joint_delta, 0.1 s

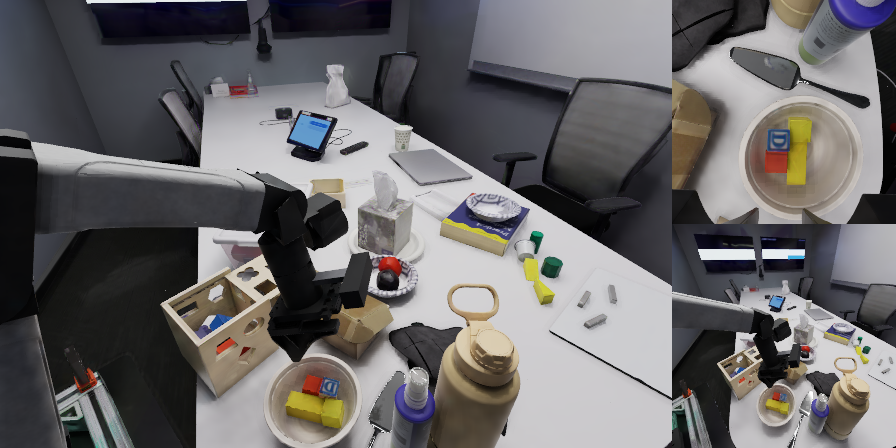R joints -4 104 80 -60 17 53, 329 -40 131, 7 -30 -95, -85 -52 9, 37. Camera 135 -328 561, 60 60 -52, 69 -72 -4

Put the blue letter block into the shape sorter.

R499504499508508504501
